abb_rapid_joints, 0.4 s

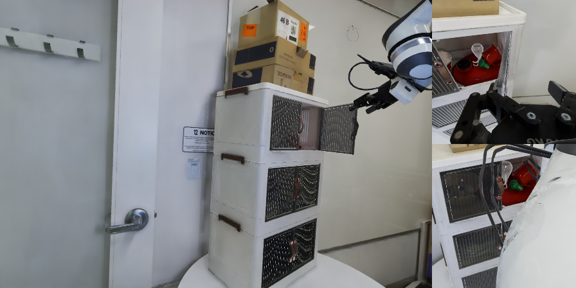R joints -23 -11 -10 -128 91 169 81, 528 -378 751, 86 -27 -44, -30 -95 2, 87. Camera 152 570 628, 82 -57 -4, -57 -82 5
MoveAbsJ [-22.7,-11.2,-9.7,-127.8,90.6,168.9,80.8], vmax, fine, tool0;
g_MoveTo 86.8;

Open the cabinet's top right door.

MoveAbsJ [-23.9,-10.3,-11.2,-126.8,88.5,166.5,82.6], vmax, fine, tool0;
g_MoveTo 86.9;
